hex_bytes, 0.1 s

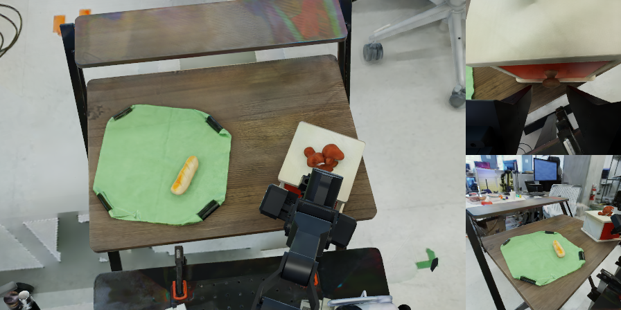R 151 1143 477, 6 84 54, 92 16 -36, 45. Camera 1204, 0 88 47, 100 0 0

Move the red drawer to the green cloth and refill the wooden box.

8197FF8398008008006FF
